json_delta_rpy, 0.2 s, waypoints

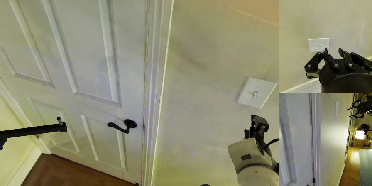R 653 -40 365, 89 28 -35, -33 -11 -94, 48. Camera 146 2 991, 50 37 -78, 60 -80 0

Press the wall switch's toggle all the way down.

{"arm": {"position": {"x": -3.7, "y": 0.3, "z": -1.3}, "rotation": {"roll": 0.4, "pitch": 0.6, "yaw": -0.1}}}
